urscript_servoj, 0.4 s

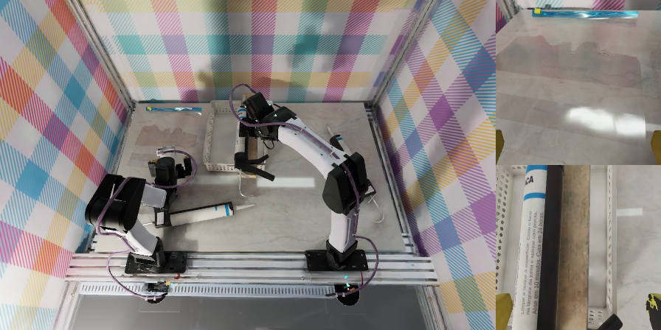R joints 37 108 101 -51 15 35, 410 -50 208, 56 11 -82, -1 -99 -13, 91. L joints -10 92 21 45 -19 -5, 378 292 72, 88 17 -44, 16 -98 -7, 100. Camera -189 -9 980, 51 0 -86, -1 -100 -1
servoj([0.6524, 1.8905, 1.7714, -0.8861, 0.2565, 0.6164]) # right
rq_move(23) # right
servoj([-0.1766, 1.6126, 0.3658, 0.7775, -0.3305, -0.0821]) # left
rq_move(0) # left

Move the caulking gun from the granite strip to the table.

servoj([0.7204, 2.0569, 2.0602, -1.1421, 0.2682, 0.7189]) # right
rq_move(26) # right
